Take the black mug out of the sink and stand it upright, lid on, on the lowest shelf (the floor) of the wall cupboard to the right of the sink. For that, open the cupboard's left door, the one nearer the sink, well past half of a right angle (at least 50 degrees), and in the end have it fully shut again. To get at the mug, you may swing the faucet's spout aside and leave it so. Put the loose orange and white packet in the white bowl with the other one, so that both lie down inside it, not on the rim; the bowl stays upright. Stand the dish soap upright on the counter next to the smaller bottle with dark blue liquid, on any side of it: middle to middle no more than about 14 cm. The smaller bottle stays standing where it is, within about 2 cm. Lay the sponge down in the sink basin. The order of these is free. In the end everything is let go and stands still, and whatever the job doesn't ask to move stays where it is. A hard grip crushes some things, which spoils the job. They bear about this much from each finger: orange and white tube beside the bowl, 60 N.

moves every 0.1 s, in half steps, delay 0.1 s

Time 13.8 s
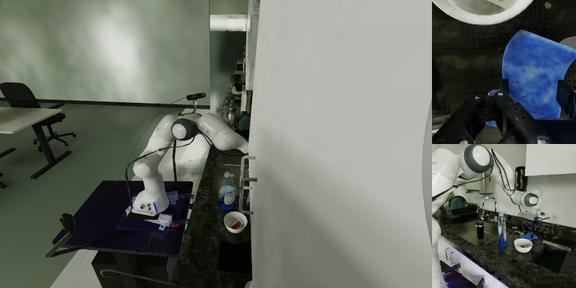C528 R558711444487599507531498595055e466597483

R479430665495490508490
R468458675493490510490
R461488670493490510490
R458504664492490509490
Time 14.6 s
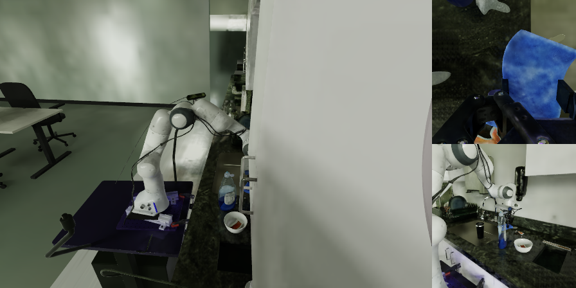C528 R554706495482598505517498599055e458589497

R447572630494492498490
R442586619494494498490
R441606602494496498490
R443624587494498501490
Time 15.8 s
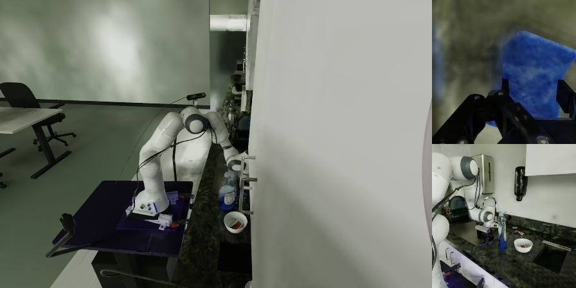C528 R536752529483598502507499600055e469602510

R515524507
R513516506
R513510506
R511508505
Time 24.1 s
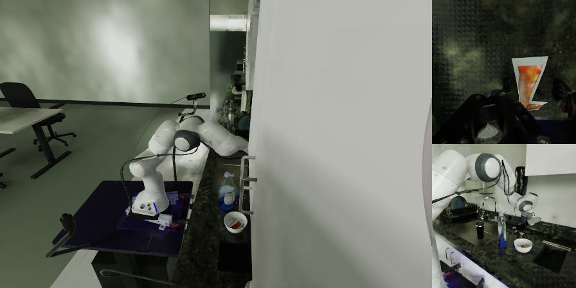C528 R578720468508595530403500526052e469603473

R504506505
R503506502
hold
hold
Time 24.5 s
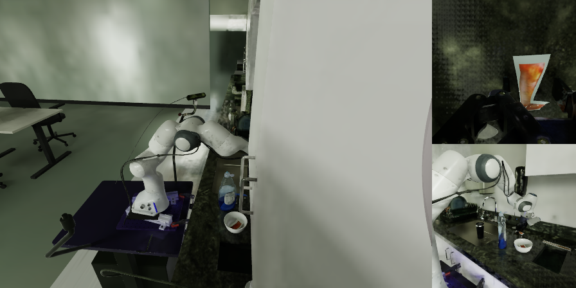C528 R579721469508595530403500526052e470604473

R502498497
R502498497
R502498497
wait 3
R500500500501500503460
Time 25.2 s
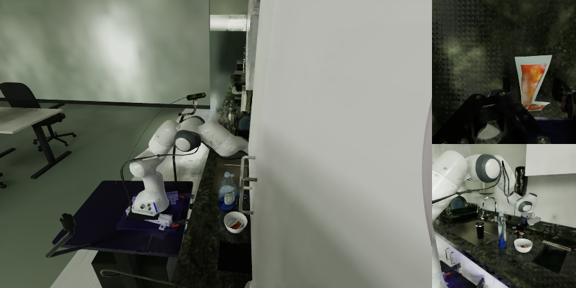C528 R579721468509595530403501526052e470604473

R499500502501500503460
R497500501501500503460
R496500502501500503460
R494500501501500503469
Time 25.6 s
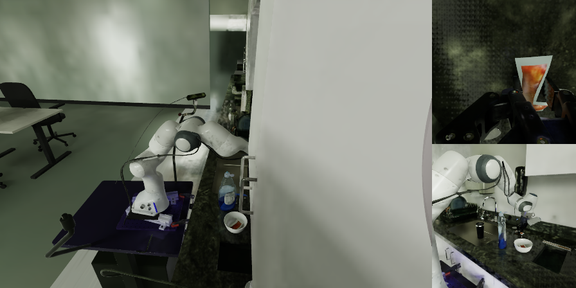C528 R580721468509595530404501526029e470604473

R494500501501498503470
R496500502499498502471
R497500501500500500471
hold
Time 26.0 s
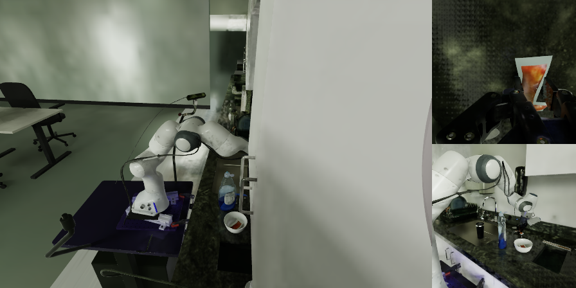C528 R579721469508595530403500526028e470604473

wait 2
R498476499
R498454499
R476418489502508497490
R453388481504518493490
R403396458506528494490
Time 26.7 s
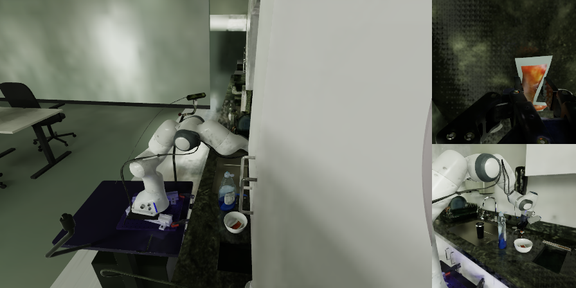C528 R580716468510595530404501528028e468602473

R355416441508534498490
R321446427507536500490
R310466422504538501490
R311474420501534498490
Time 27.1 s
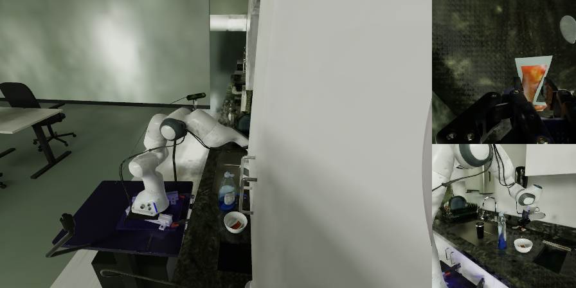C528 R565705458514593533410498544028e455590474

R317474422498530496490
R328476427493526496490
R339478431492524495490
R369482448492518495490
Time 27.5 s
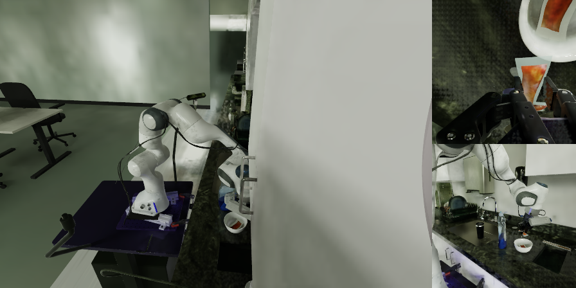C528 R537702442518593531420496560028e439580476

R396488461492512495490
R435492482492506495490
R464494493494502494490
R483496501494498494490
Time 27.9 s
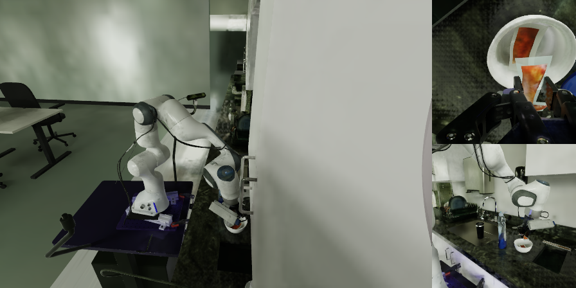C528 R526701438520594529424496565028e431577479

R490498501494498494490
R494498498494498494490
R494498498494498494490
R493496500494498494490
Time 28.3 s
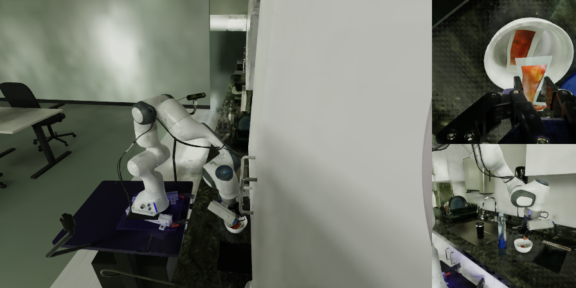C528 R525701438520594528424497565028e430576479

R494496501
R496496502
hold
hold
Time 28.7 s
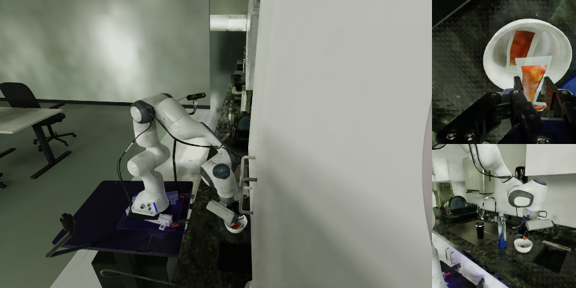C528 R524700438522594526424500564028e428576480

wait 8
R501520498
R498538499
R497552501
R497558501
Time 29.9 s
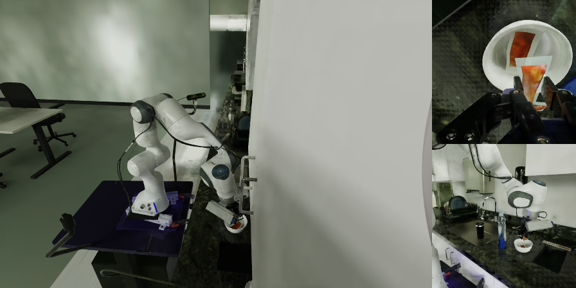C528 R524703438523594526424501565028e429576480

R500556500
R503552499
R506546499
R507540497
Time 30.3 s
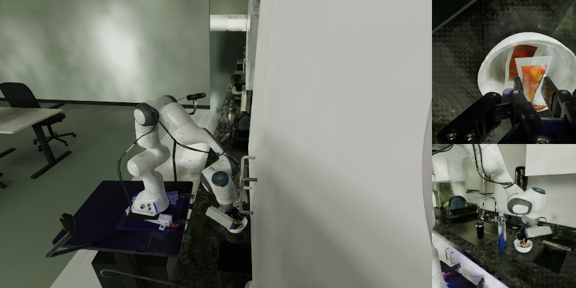C528 R524711438522594526424500565028e433578477

R507526497
R508514498
R508504498
R510500499
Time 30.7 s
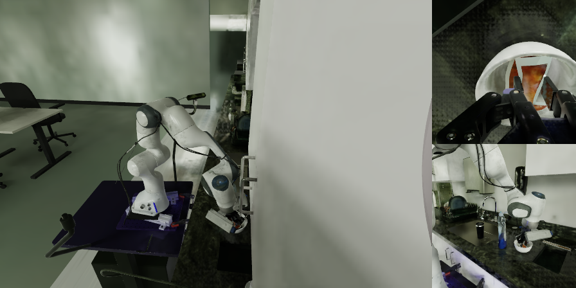C528 R523714438522594526424500565028e435579476

R508500498
R508500498
R507500500
R506502502
R503502502
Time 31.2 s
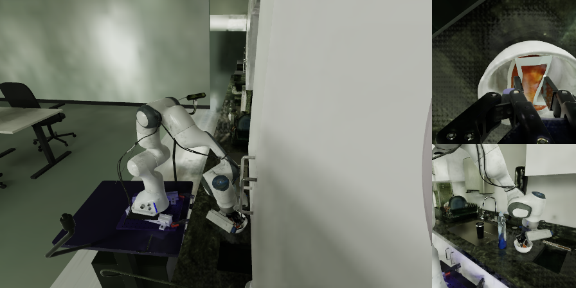C528 R524714437522594526424500565028e436579476

hold
hold
hold
R500498500502500501514
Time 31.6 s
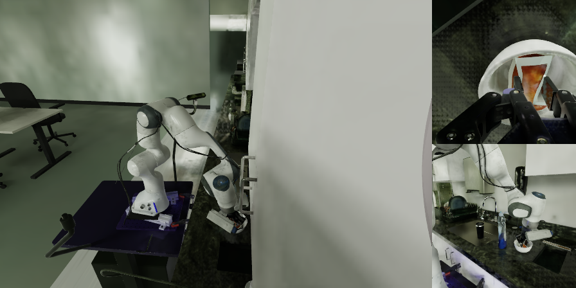C528 R525714438522594526423500564028e436579475

R498498499502500501512
R498498499502500501512
R498498499502500501506
hold
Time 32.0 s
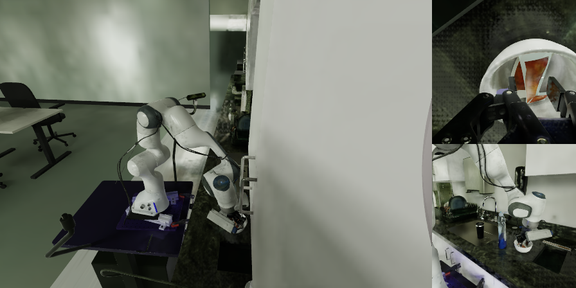C528 R525714437522594526424500564040e436579475

hold
R498500503
R498500503
R498498503
hold
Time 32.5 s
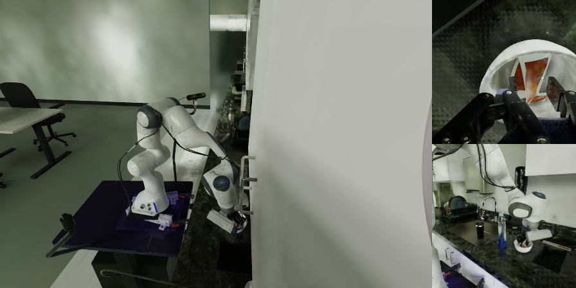C528 R525714437522594526423500564040e436579475

hold
hold
hold
R498478499
R498456499
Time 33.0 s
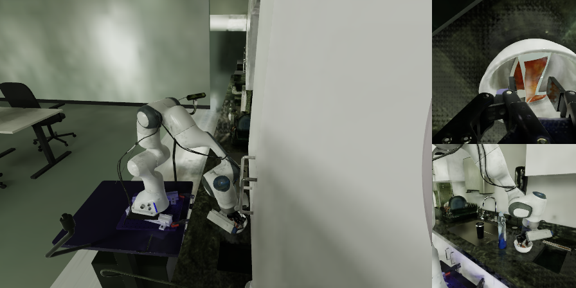C528 R525714438522594527423499564040e436579475

R496424499498500499540
R491400503497500501540
R470370514499506497540
R450352525502512494535
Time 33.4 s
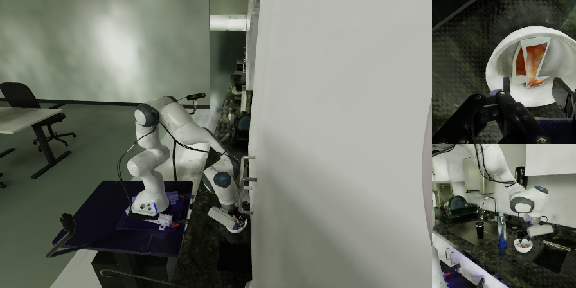C528 R526703438523593528423500564061e430577479

R427344543504518491526
R406346556508520488517
R398360584510524485508
R398372606512526482500
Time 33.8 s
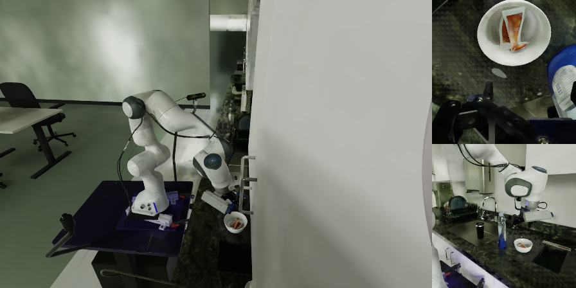C528 R518680443530590531427501569087e412573490

R420408627515530481500
R440436640516532482500
R462472625513528487500
R478496603510524492500
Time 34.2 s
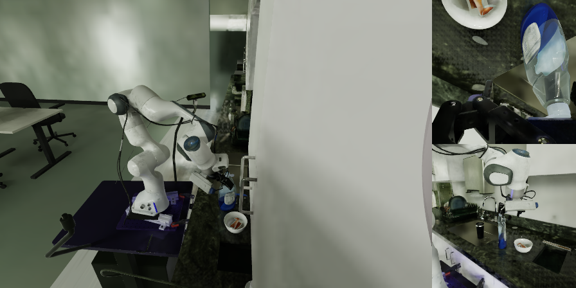C528 R511666462542583536436500577087e392575503

R486508558503520495500
R493512522499516497500
R496512499497512498500
R498510492496512499500
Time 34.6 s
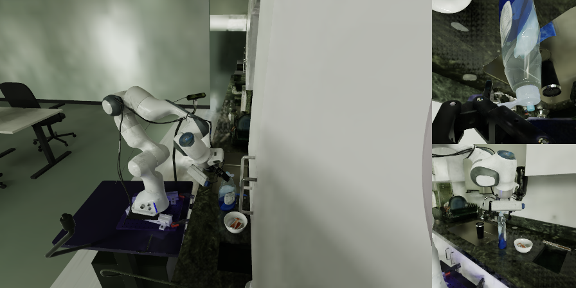C528 R509666470545581537439498579087e384578508

R499508490496510499500
R501508491496510499500
R499506494496508499500
R498504499496504499500
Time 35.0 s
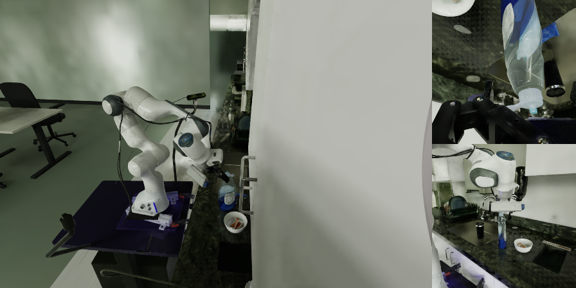C528 R510667469546581535442499581087e383578508

hold
hold
hold
hold
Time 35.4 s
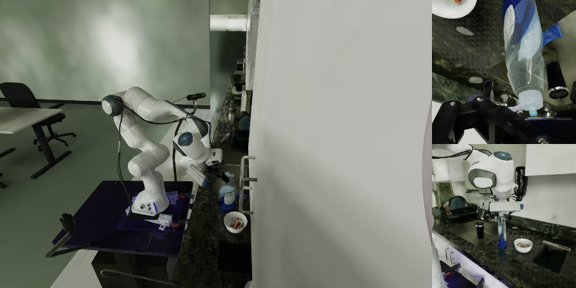C528 R509667469547582533442500582087e382578509

hold
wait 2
R508520505500504500500
R518538512500508500500
R527556520500508500500
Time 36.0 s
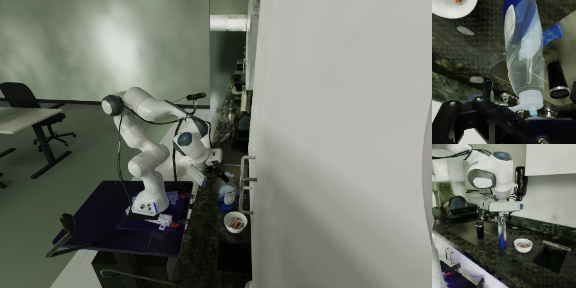C528 R510669469548582532444501583087e383578509

R536566526
R534562525
R533554519
R524536511
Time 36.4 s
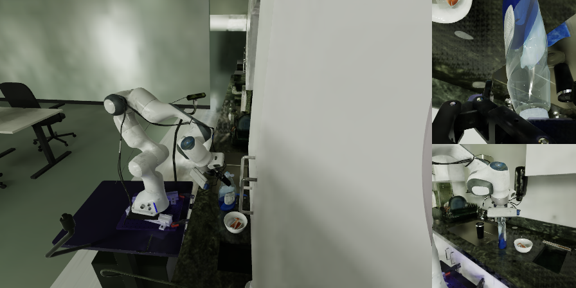C528 R514677473549582530447500585087e386577506

R518520505
R513508502498494499500
R513502502498494499500
R513498502499494497500
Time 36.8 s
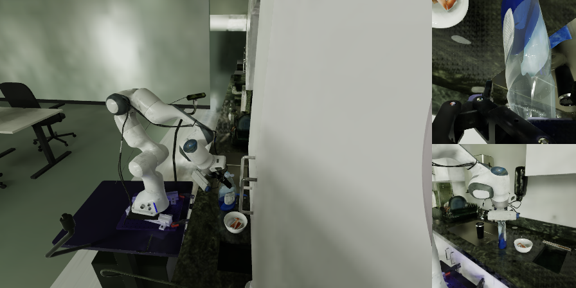C528 R514680473548582530448499585087e389576505

R513498502499494497500
R512500500
R507502500
R506502499
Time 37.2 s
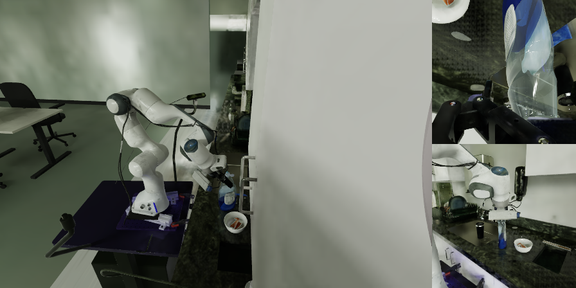C528 R516679474548582531446501584087e390575504

hold
hold
hold
hold
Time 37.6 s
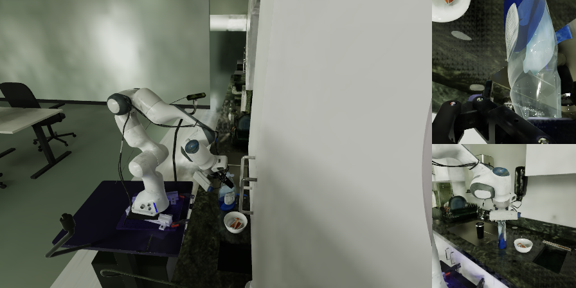C528 R516680473548582531445500584087e391575503

hold
hold
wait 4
R497498501500500500460
R497498501500500500460
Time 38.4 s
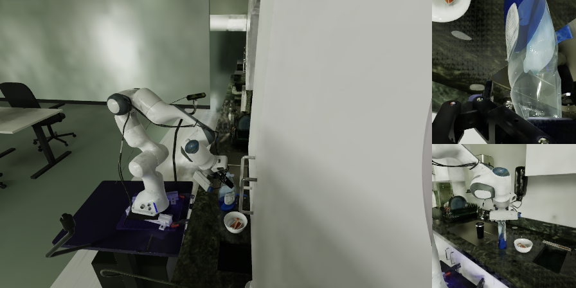C528 R516680473548582531445500584084e391575503

R497498501500500500460
R497498501500500500460
R497498501500500500460
R497500501500500500460
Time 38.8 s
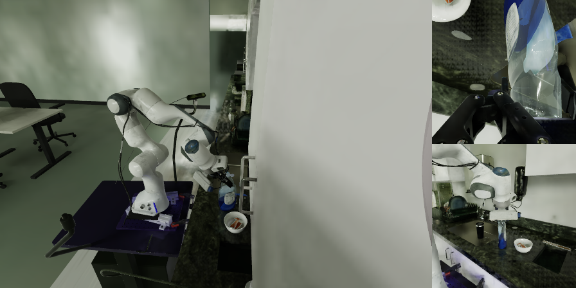C528 R516680473548582531445500584050e391575503

R497500501500500500460
R497500501500500500460
R497500501500500500460
hold
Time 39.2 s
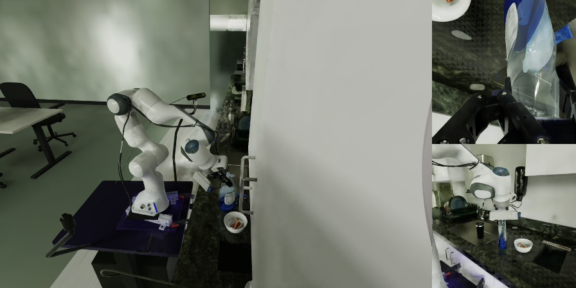C528 R516680473549582531445500584049e391575503

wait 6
R500480500
R500458500
R504426479499504502490
R508396455501508503490
R511392414502518501490
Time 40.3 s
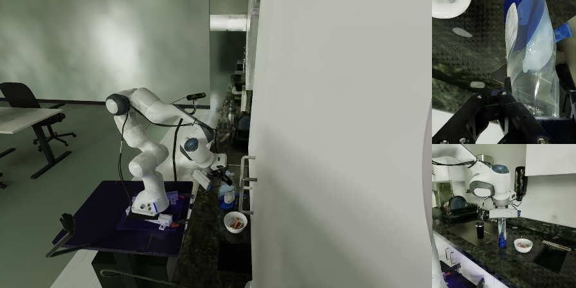C528 R516674472549582531446501584049e388576505

R511404381502524501490
R507430357501528503490
R506452347501530506490
R509470343503530507490
